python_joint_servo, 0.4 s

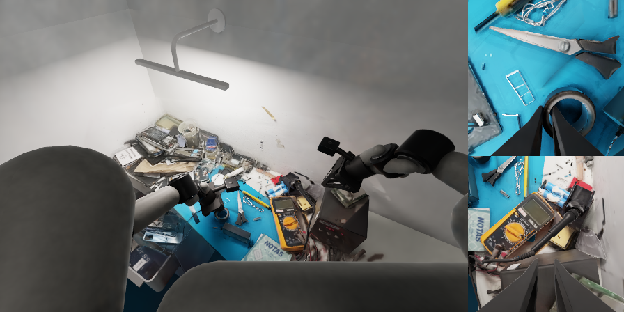R joints 6 73 3 -144 32 58 -37, 433 -204 202, 26 39 -88, 82 -57 -1, 16. L joints -11 43 -41 -105 -8 39 -43, 451 112 26, 13 -39 -91, -95 -31 0, 10. Torso joints 720. Base. Camera 65 61 680, 70 0 -71, 1 -100 0
right.servo_j([0.111, 1.278, 0.047, -2.509, 0.561, 1.019, -0.650])
right.gripper.move(0.016)
left.servo_j([-0.200, 0.746, -0.716, -1.828, -0.136, 0.673, -0.755])
left.gripper.move(0.010)
torso.move(0.720)
base.move(0.000, 0.000, 0.000)

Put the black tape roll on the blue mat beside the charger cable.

right.gripper.move(0.017)
left.servo_j([-0.200, 0.743, -0.714, -1.828, -0.137, 0.672, -0.754])
left.gripper.move(0.000)
base.move(0.000, 0.000, -0.001)
